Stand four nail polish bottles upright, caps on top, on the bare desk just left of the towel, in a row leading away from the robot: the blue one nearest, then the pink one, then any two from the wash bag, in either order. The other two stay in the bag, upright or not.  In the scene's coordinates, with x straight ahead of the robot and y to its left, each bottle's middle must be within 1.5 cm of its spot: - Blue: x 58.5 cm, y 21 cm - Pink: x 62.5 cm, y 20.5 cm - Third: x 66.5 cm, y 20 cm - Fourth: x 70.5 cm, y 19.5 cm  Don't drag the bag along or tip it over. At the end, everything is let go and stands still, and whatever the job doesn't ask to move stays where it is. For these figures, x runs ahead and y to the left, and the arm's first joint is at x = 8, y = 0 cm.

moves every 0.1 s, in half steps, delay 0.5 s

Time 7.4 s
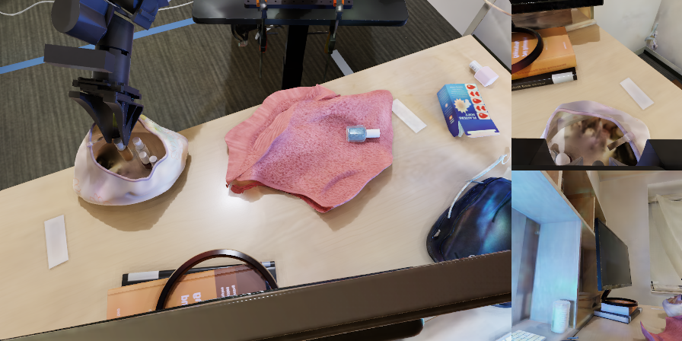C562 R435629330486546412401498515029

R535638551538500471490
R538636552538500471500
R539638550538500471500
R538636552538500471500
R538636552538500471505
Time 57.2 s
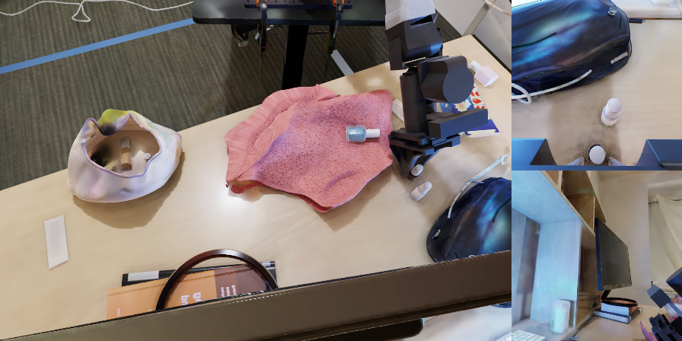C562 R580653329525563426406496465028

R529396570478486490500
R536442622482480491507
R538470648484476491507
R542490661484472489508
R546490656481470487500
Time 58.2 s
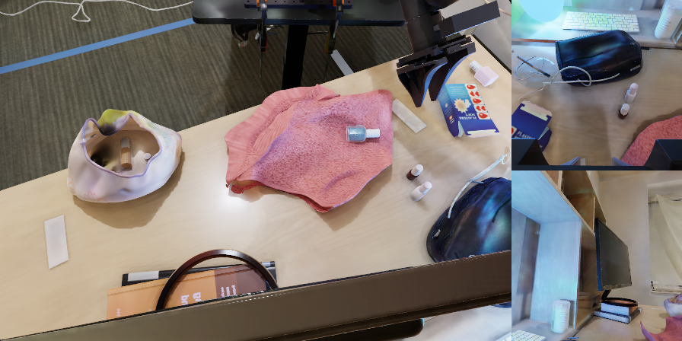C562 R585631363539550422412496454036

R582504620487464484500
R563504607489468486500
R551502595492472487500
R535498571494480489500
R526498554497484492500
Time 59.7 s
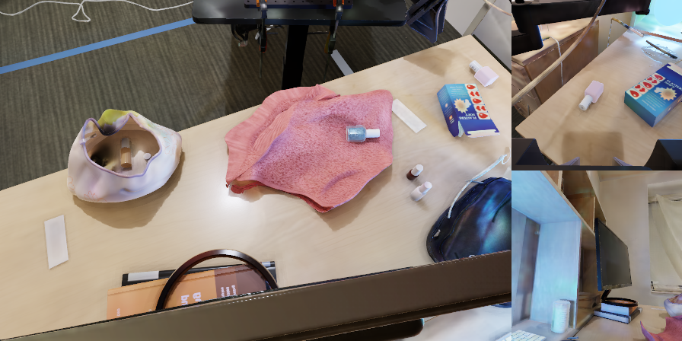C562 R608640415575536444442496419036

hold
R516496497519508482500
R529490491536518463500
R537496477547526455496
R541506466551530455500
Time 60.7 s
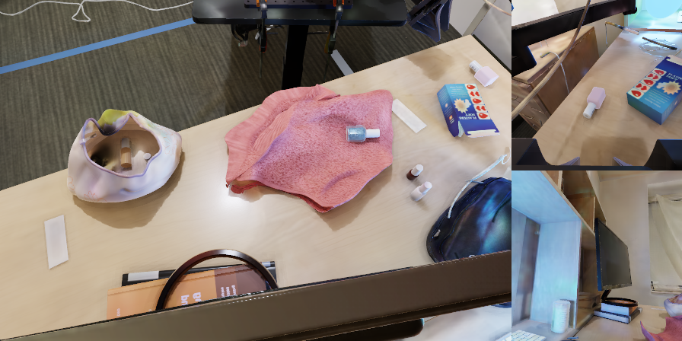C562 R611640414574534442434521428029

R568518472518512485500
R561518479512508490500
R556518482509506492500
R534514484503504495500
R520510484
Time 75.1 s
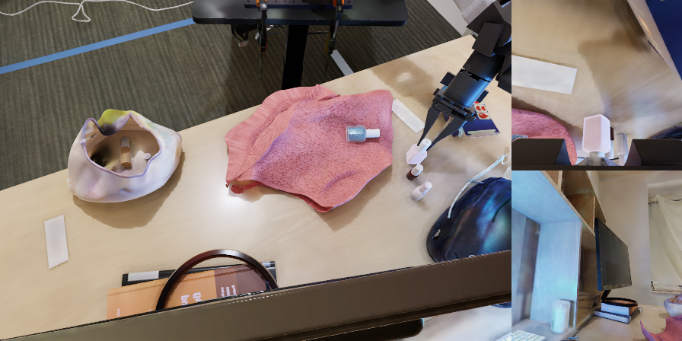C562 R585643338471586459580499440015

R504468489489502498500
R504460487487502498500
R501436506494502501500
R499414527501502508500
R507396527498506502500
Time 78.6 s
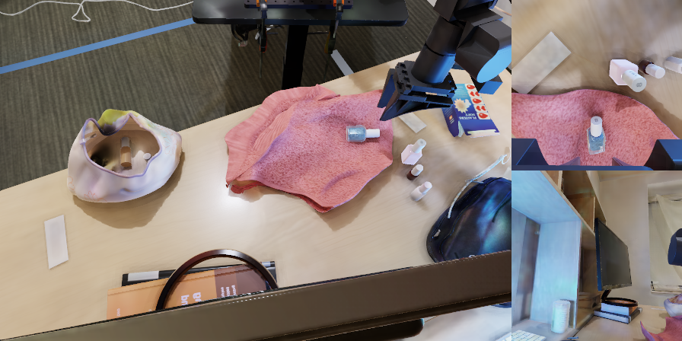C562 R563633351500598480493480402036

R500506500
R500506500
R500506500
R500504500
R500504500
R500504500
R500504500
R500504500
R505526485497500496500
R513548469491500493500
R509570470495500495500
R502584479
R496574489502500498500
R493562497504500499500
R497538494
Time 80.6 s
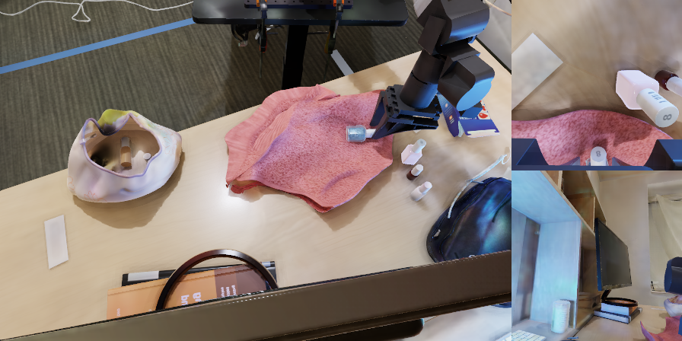C562 R563648349501598481492482402036

R500510500
R498510502
R498508502
R498504502
hold
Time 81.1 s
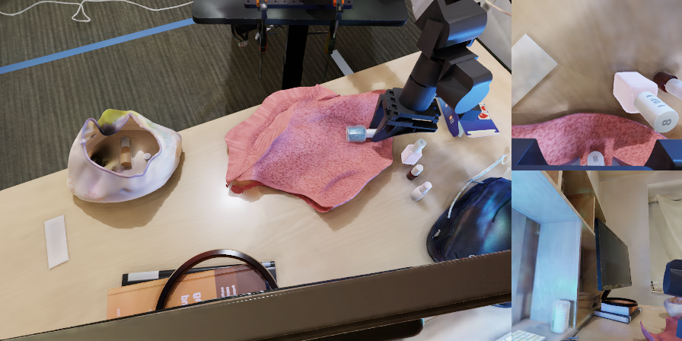C562 R563648348502598480492481402036

hold
hold
R500498500500500500472
R500498500500500500472
R500500502500500500483
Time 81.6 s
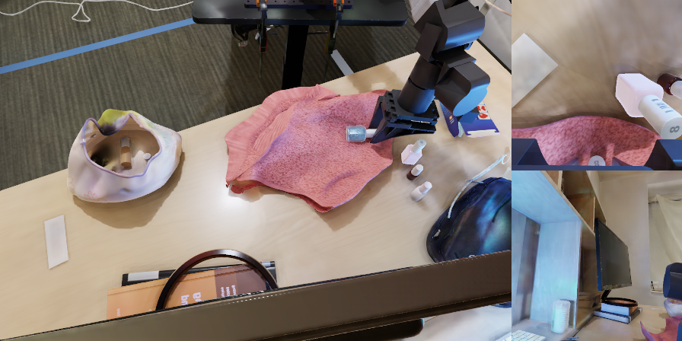C562 R563649349501598481492481402036

R500498502500500500493
R500498502500500500493
R500498502500500500493
R501466506498506498490
R502432510495512495490
R525382479470528477490
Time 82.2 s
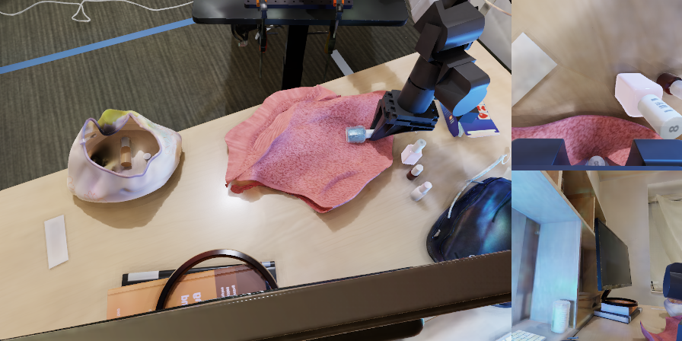C562 R563650348501598481493481402015

R549332445442542457490
R567300431418556437490
R577288432403562422490
R578316448407562411490
R585348451412558402490
R587388450419548398490
R585408455425540397490
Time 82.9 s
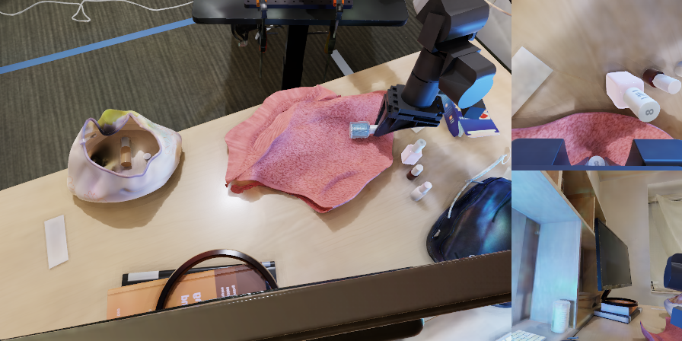C562 R566640346508594468475471408015

R578418460429532399490
R573412465429526399490
R562408481432518404490
R554406497437514407490
R542424507446508424490
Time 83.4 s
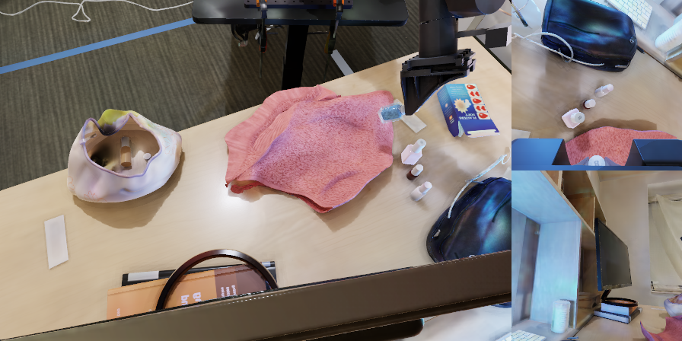C562 R574625346526563427430460441015

R536442510455504439490
R535468494466502457490
R537500479474500470490
R534518474484498480490
R527524479490498488490
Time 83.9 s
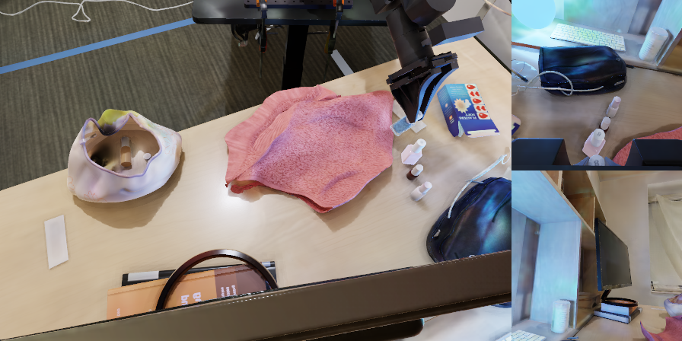C562 R579635349534532412409486460015

R521504482490498490490
R516504485495498493490
R512504490499498494490
R511504494
R511504496
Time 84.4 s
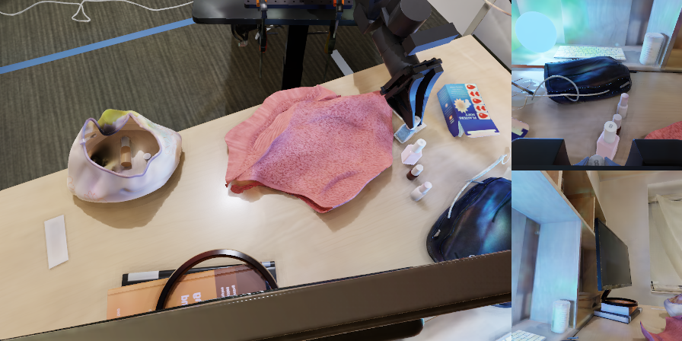C562 R582642349536518409407495462015

R513504496
R511504496
R511504496
R510506496
R506504499
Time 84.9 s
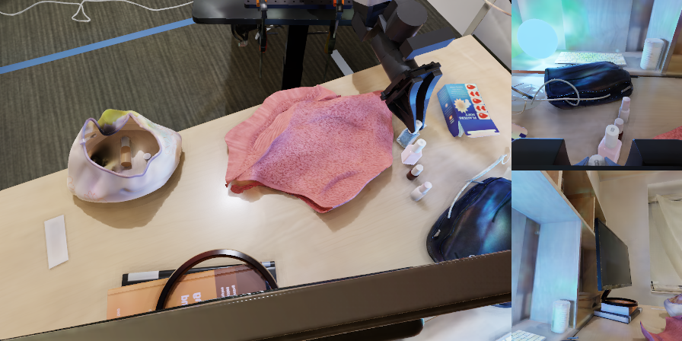C562 R583642348537514408408495462015

R504504501
R503504504
R503504504
R501504504
R500504502
R500504502
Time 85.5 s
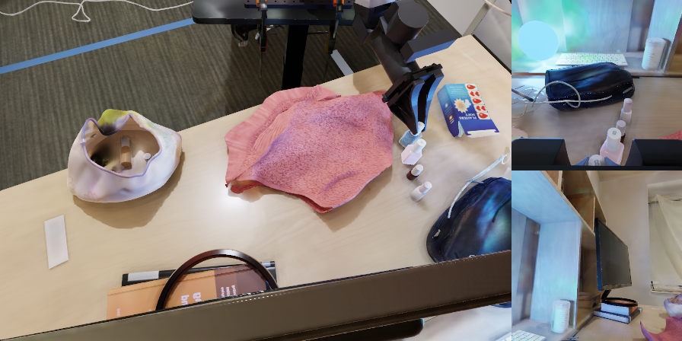C562 R584642347537514408408497462015

R500504502
R501504504
R501504504
R501504504
R501504504
R500504502
R500504502
R500504502
R498504502
R498504502
R498504502
R498504502500500502523
R498504502500500502523
R498504502500500502521
R497488496494502499500
R496480490491502495500
R496478490489502496500
R498478488489502496500
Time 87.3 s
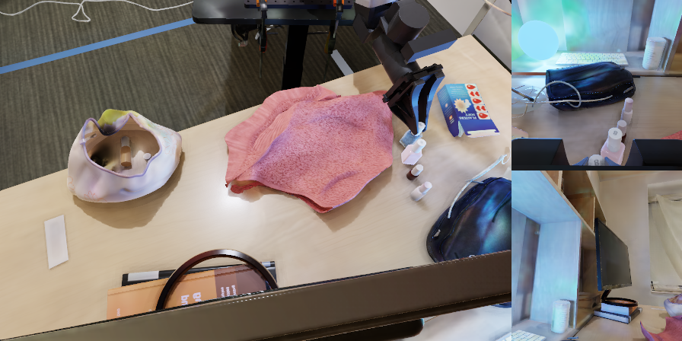C562 R584644348538517409408498461037

R498480490491502497500
R490474514498502500500
R480470538505502503500
R470466560513500506500
R467450567517500507500
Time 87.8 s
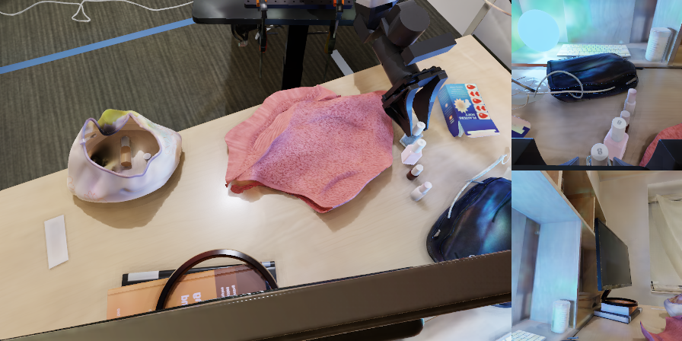C562 R584644348538518409408498461037

R469430566518500509500
R470428570522500510500
R471428566522500510500
R472428562520502509500
R476440549516502507500
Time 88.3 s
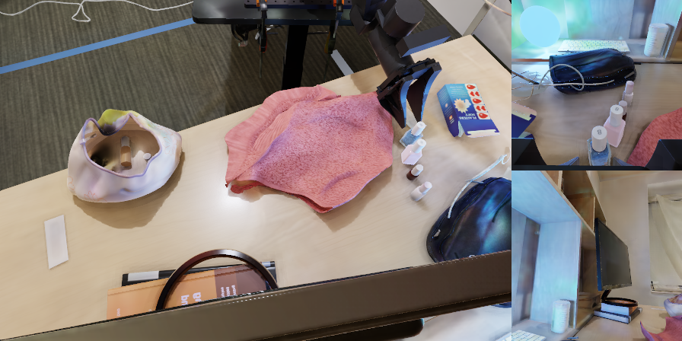C562 R581642356538522410408498461037

R482446536511502504500
R487466520507500503500
R493476509
R497478505
R498476500
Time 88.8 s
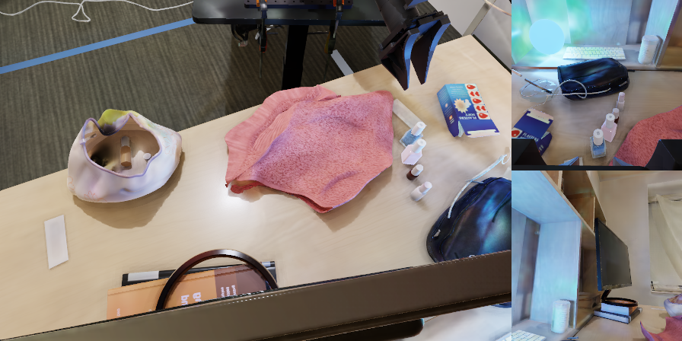C562 R577623366537527411408497461037

R500472498
R500470498
R500470498
R500474498
R500486498
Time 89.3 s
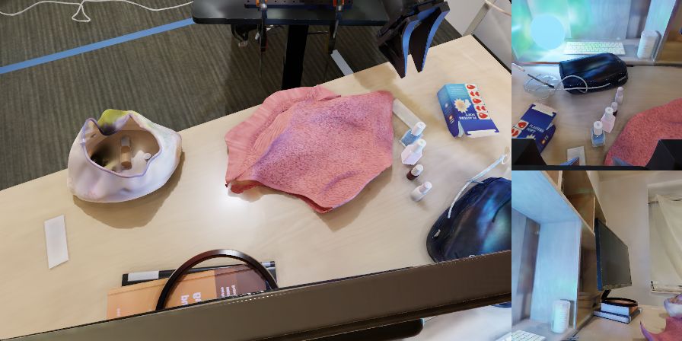C562 R576622368536532412408497461037

hold
R498508500
R498508500
R500506500
R500506500
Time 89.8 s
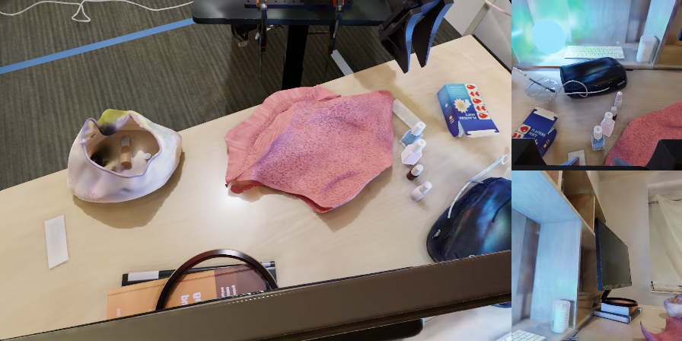C562 R576618368537529412408497461037

R500504500
R500506500
R500504500
R500504500
R500504500
R500504500
R500504500
R500504500
R500504500
R500504500
R500504500
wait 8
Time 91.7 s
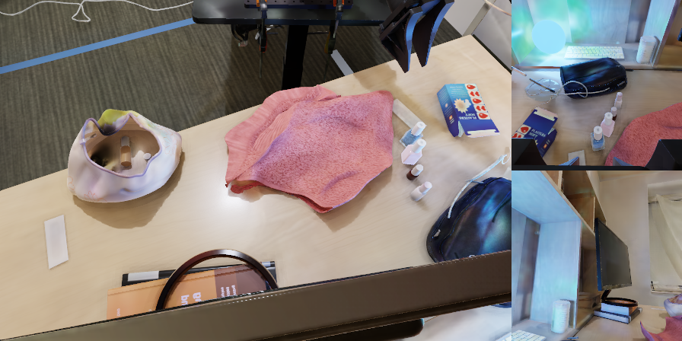C562 R576618368537530412408497461037

hold
hold
hold
hold
hold
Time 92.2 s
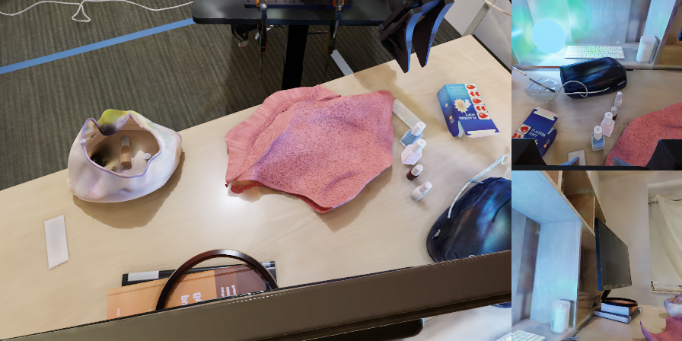C562 R576619368537530412408497461037

done
